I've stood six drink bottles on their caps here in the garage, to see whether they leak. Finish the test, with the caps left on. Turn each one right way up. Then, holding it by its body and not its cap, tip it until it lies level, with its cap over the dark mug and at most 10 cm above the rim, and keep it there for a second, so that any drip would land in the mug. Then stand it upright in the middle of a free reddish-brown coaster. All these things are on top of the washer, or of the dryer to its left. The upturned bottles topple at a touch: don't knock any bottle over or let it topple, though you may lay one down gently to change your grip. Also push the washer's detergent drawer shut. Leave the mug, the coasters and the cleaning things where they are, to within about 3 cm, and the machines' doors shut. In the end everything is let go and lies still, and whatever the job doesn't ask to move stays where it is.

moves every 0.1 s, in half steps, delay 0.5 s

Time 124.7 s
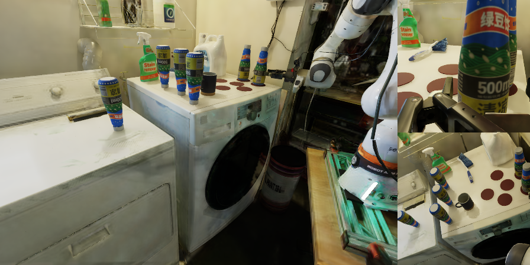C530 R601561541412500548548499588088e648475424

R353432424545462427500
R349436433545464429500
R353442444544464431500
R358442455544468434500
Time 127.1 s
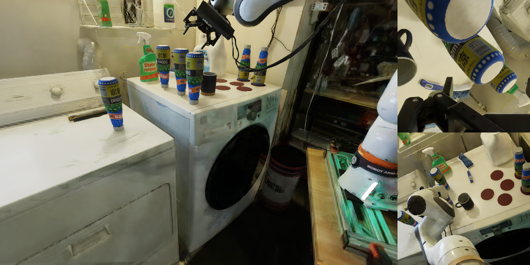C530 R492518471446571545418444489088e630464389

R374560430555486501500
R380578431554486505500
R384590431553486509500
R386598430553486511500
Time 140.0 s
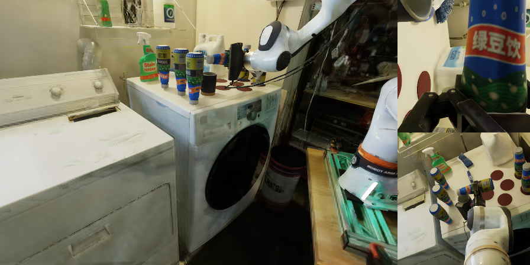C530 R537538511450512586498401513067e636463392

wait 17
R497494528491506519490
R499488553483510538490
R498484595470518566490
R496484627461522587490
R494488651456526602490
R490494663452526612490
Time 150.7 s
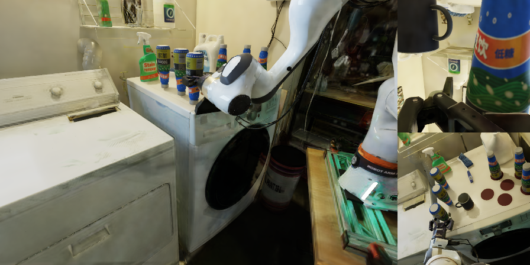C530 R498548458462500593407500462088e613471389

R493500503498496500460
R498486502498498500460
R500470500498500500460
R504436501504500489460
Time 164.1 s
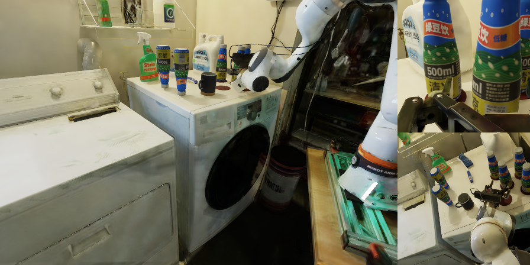C530 R557557532490503599599508509088e624471407

R433476385481522612500
R427480394483522613500
R419480407484522615500
R413482416486524615500
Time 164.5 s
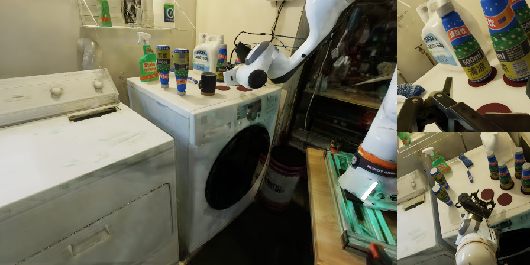C530 R545552507492511599584554501088e627466395

R409488429488524616500
R403496439490524616500
R399502450492522614500
R398506456494520615500
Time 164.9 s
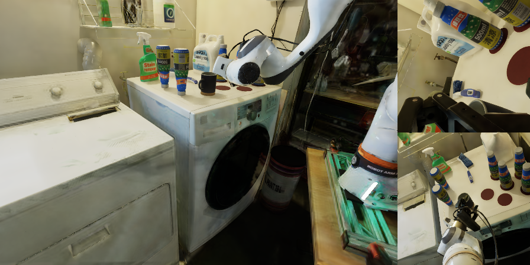C530 R532549489492517598540591487088e627465390

R397506464498520615500
R396506468500518616500
R393504471502514616500
R391502475506508617500
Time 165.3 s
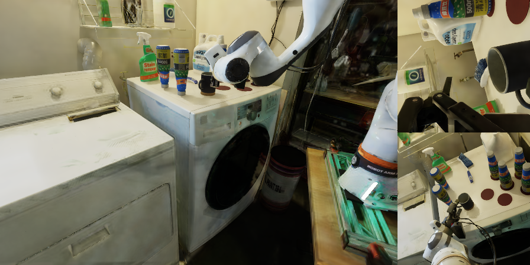C530 R517546477489519598479596480088e622467389

R402500481508506605500
R412498483508504595500
R433496488508502570500
R451492491508500550500
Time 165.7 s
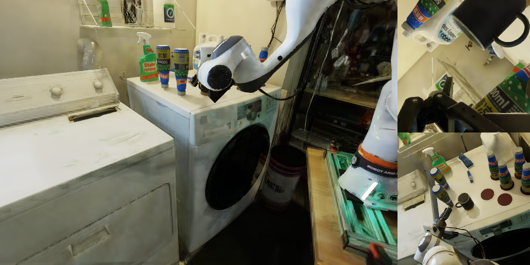C530 R502546471487515598426565481088e612472392

R470490495507500528500
R487486496508502514500
R494484497508502503500
R497484495508502499500
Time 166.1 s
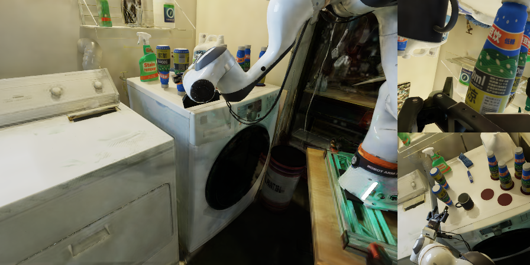C530 R489547467484506598403517483088e602479394

R497484493509500497500
R499486494509500497500
R499490494507500497500
R501494496
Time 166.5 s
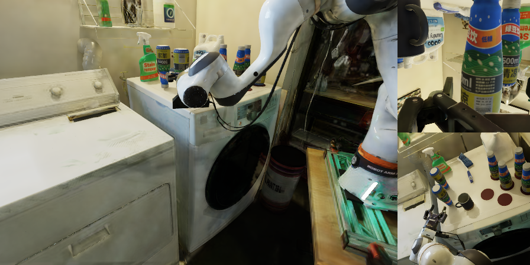C530 R485548467483504599401500483088e598483395

hold
R501498504
R501498504
hold
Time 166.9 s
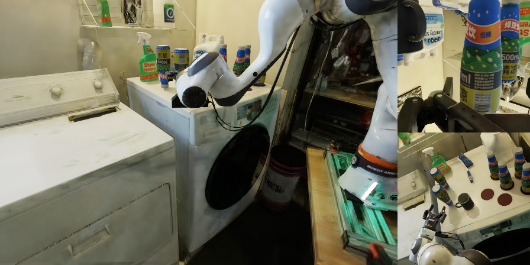C530 R485546467483502599401500483088e597483395

hold
hold
hold
hold
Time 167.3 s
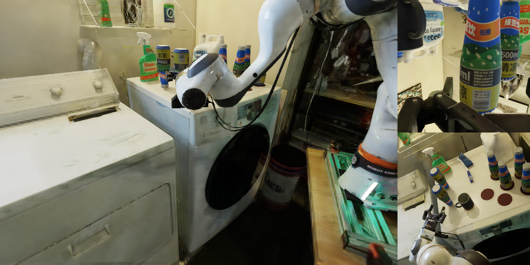C530 R485546466484500599401500484088e597483394

hold
hold
R496506526
R493510554
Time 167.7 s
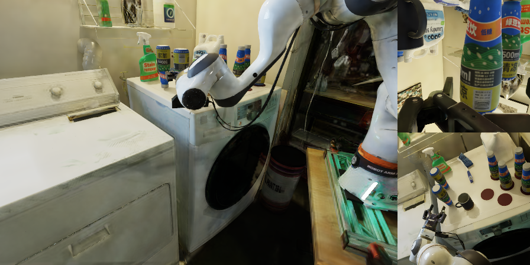C530 R485546467484500599401501484088e597483394

R486514581
R481518600
R479520600
R476518593
R478514571
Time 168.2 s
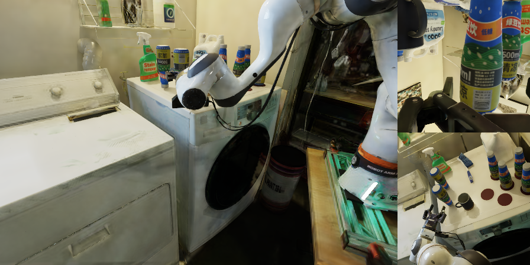C530 R485546467484499599401501484088e597484395

R479512553
R482510531
R485508516
R488508508
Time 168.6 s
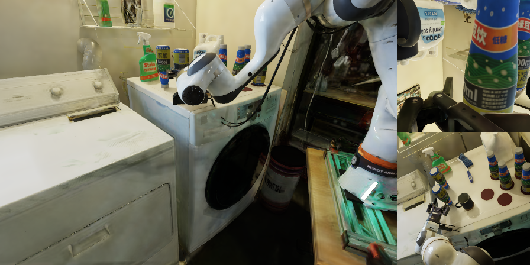C530 R484547480484499599401502484088e596486398

R491508505
R495506505498500502460
R497506504498500502460
R500504500498500500460
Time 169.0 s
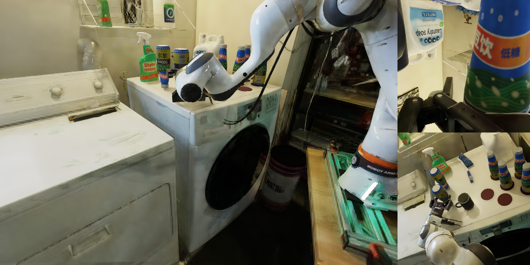C530 R482547488484499599401502484088e594489401

R500502498498500500460
R501486496498500500460
R503470496500500500460
R503436496502500490460
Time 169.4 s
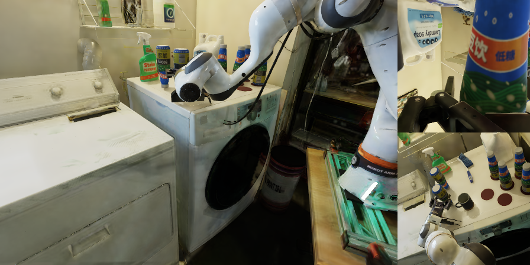C530 R481548489484500599401501484080e594490402

R503406494504500478460
R503390492509500449490
R506388491513500423490
R512408490515500403490
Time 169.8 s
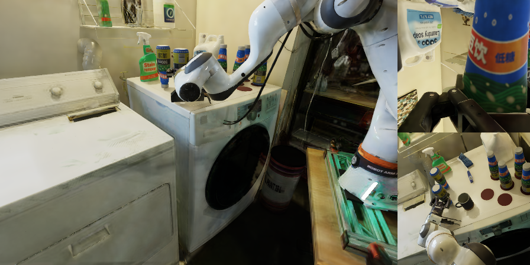C530 R481548489484500599401501484065e594490402

R515432493516502393490
R519456495517504389490
R521470496519506388490
R523482494520506386490
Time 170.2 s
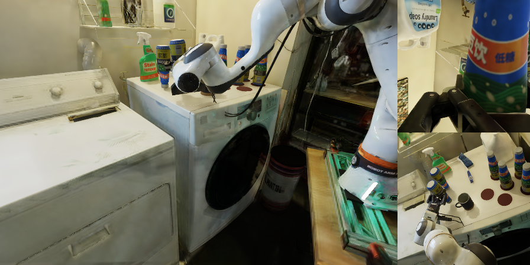C530 R478537489483498598403518483065e596487401

R524486492520506386490
R524490490520506386490
R528492489518506385490
R530494489518508385490
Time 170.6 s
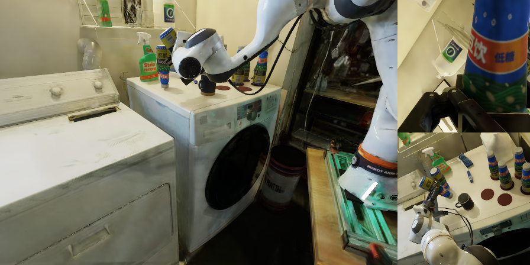C530 R477526489481497598426566488065e599484400

R535498488518508385490
R537500488518508385490
R537502488518508385490
R539504488516508385490
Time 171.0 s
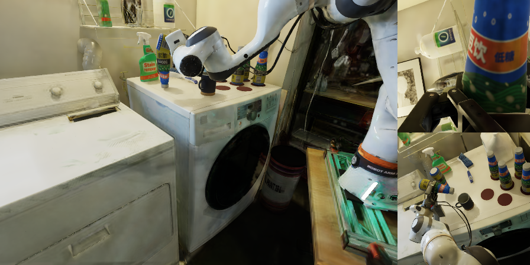C530 R476526489480496598476597499065e599483399

R539504488516508385490
R541504489515508387490
R541504489515506387490
R541504489512506395490
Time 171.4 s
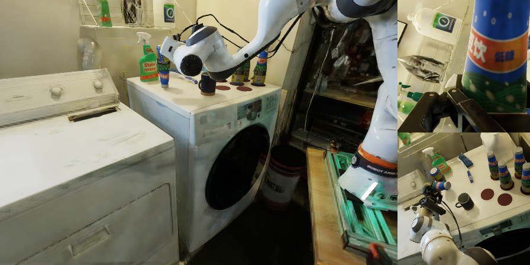C530 R477527490480496598535593511065e599483398

R541504487511506400490
R539502486507506424490
R535500488504506444490
R533498487501506470490
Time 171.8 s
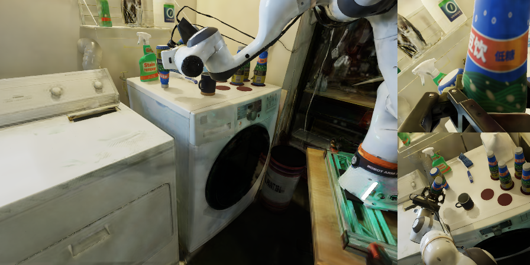C530 R479529490481497598582555518065e599482397

R530498489498504486490
R530496489497504495490
R530496489496504499490
R528494489496504501490
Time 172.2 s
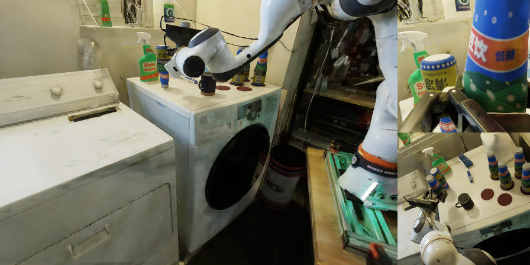C530 R481530490481498598598509519065e600482397

R528494489496504501490
R524494488
R520494491
R511498496
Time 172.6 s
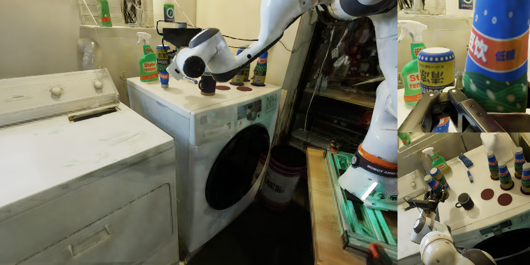C530 R482531490481498598598498519065e600481396

R506502499
R500504502
R495504503
R493502503
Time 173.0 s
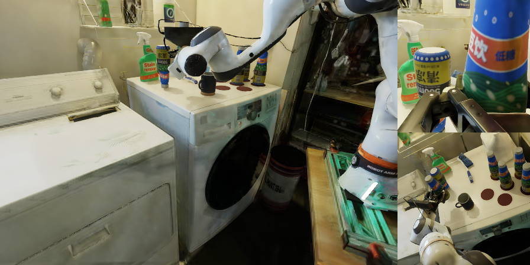C530 R485530489482499598598498518065e601480395

R494502501
R494502501
R494502501
R493502503
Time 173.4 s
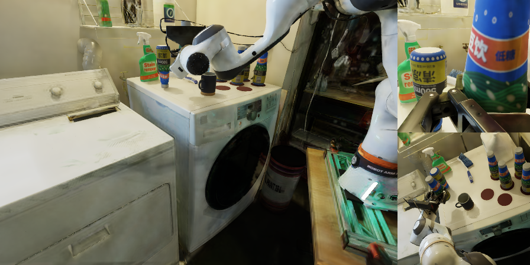C530 R486530488483500599599498517065e603479394

R493502503
R493502503
R493500503
R493500503
R496500501
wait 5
R502502500494502509490
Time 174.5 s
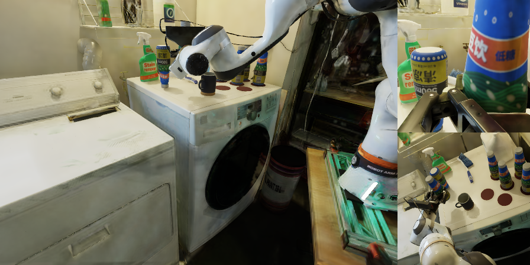C530 R486530488483500599599499517065e602479394

R502504500489502518490
R504514501472506544490
R506522501456510566490
R508528503445518584490
R509528506437522595490
R510528504434528600490
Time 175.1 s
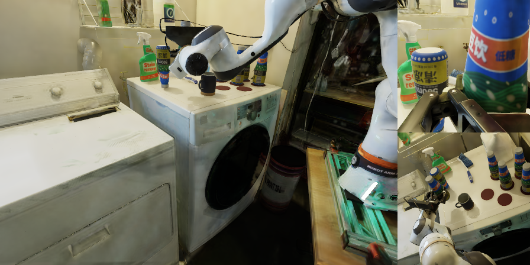C530 R486530488483500599599501517065e602479395

R510526504432532600490
R510526502432538598490
R510528500432542598490
R509526497436542586490
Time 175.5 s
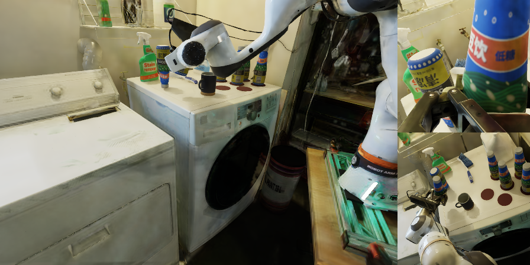C530 R485534488487516598593535507065e602479395

R507526495442542577490
R505518493456532557490
R505512493467524541490
R504506490480512523490
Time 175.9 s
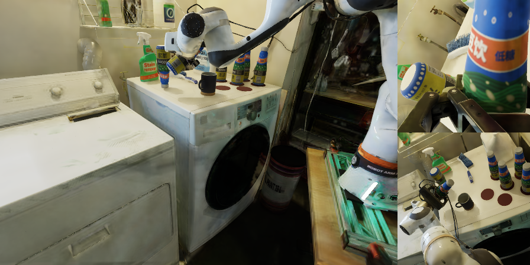C530 R486539489489542590562573473065e604478398

R506500489488506512490
R506498489493502505490
R506498491
R506496491
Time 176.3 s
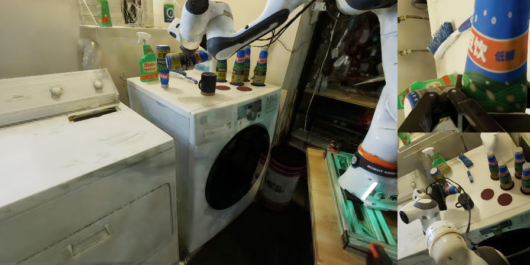C530 R486542490486561578524578443065e606478401

R507496493
R507496495
R509496497
R509500497
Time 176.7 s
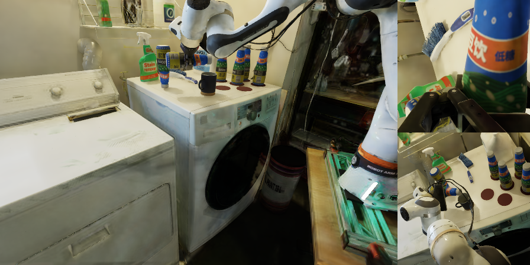C530 R486543490485565575516576437065e607478402

R507502495
R507504495
R505504497
hold
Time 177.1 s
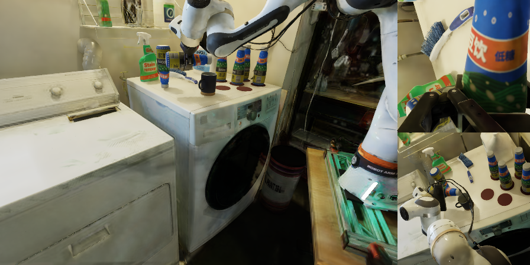C530 R485542490485565574515576436065e607478402

hold
hold
hold
hold
